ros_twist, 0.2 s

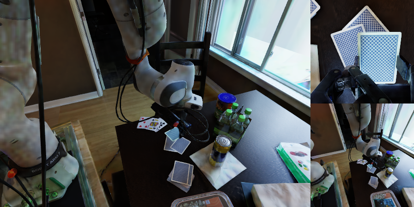R 484 -45 52, -3 -1 -100, -5 100 0, 59. Camera 155 -425 624, 39 67 -63, 85 -53 -3

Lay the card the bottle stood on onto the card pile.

twist: {linear: {x: -0.163, y: -0.206, z: -0.004}, angular: {x: -0.01, y: -0.02, z: 0.13}}
gripper: {position: 0.019}
